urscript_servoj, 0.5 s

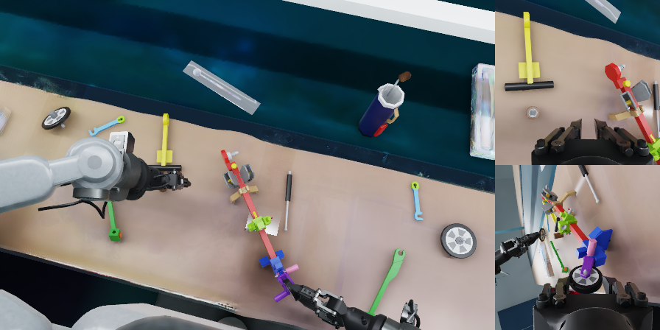R joints -1 -2 -101 118 122 -17 -33, 168 -125 102, 21 90 -39, -29 -33 -90, 51. L joints -6 -14 65 -125 -139 20 -45, 338 170 114, 24 -34 -91, 14 -91 38, 21. Camera 136 -28 1060, 28 7 -96, 24 -97 0
servoj([-0.0105, -0.0408, -1.7648, 2.0568, 2.1294, -0.2948, -0.5713]) # right
rq_move(109) # right
servoj([-0.1021, -0.2455, 1.1380, -2.1900, -2.4206, 0.3512, -0.7769]) # left
rq_move(196) # left

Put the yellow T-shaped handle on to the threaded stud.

rq_move(140) # right
servoj([-0.0806, -0.4610, 1.1139, -1.9670, -2.3125, 0.2870, -1.1274]) # left
rq_move(197) # left
